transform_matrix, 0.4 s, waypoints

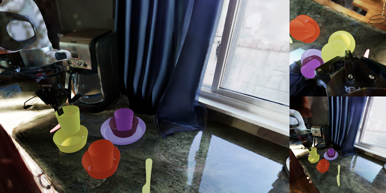R 403 153 142, 4 -14 -99, -37 92 -15, 3. Camera 193 -407 481, 68 57 -47, 64 -76 1
matrix: -0.930 -0.365 0.044 0.403 -0.368 0.919 -0.144 0.153 0.012 -0.150 -0.989 0.142; gripper: 0.003

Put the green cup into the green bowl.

matrix: -0.942 -0.333 0.039 0.401 -0.336 0.934 -0.124 0.160 0.004 -0.130 -0.992 0.131; gripper: 0.000
